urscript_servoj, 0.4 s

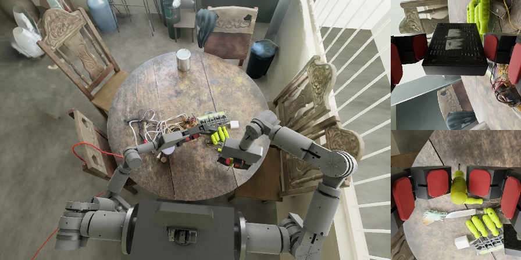R joints 30 79 133 79 -46 64 -125, 350 -224 145, -3 1 -100, 21 98 0, 2. L joints -93 -95 122 -113 -30 56 132, 546 -40 133, 48 -81 -34, 5 41 -91, 74. Camera 28 -24 1317, 40 2 -91, 8 -100 1
servoj([0.5299, 1.3803, 2.3246, 1.3763, -0.8100, 1.1153, -2.1785]) # right
rq_move(250) # right
servoj([-1.6278, -1.6659, 2.1310, -1.9791, -0.5209, 0.9715, 2.3109]) # left
rq_move(77) # left

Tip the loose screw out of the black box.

servoj([0.6565, 1.4647, 2.1254, 1.3887, -0.5778, 1.0450, -1.5968]) # right
rq_move(255) # right
servoj([-1.5893, -1.6315, 2.0552, -2.0396, -0.7419, 1.1279, 1.9475]) # left
rq_move(105) # left
